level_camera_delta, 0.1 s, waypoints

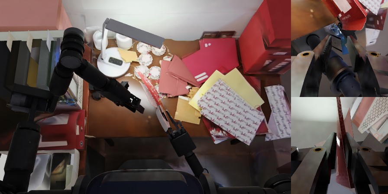R 92 1074 302, -50 -33 80, -86 28 -42, 12. L -29 875 266, 49 86 -14, 82 -51 -25, 27. Camera 1205, 0 94 34, 100 0 0

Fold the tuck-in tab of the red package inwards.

R501500501501502498488 L502499500501500501502
